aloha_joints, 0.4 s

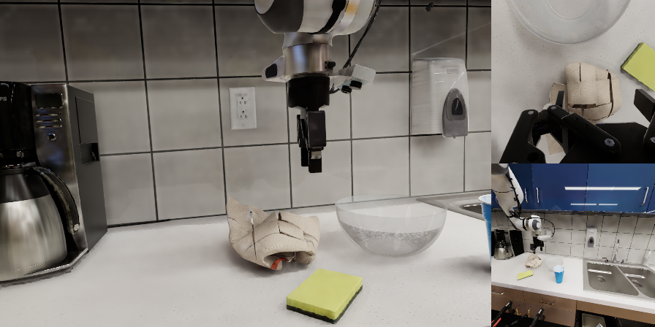R joints 13 13 -2 -117 1 131 -70, 575 120 170, 1 0 -100, -98 19 -1, 86. Camera 13 335 247, 98 -16 -10, -17 -98 -5
[0.232, 0.221, -0.027, -2.047, 0.014, 2.278, -1.220, 0.99]

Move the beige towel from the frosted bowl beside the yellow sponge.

[0.234, 0.145, -0.021, -2.100, 0.012, 2.241, -1.197, 1.00]
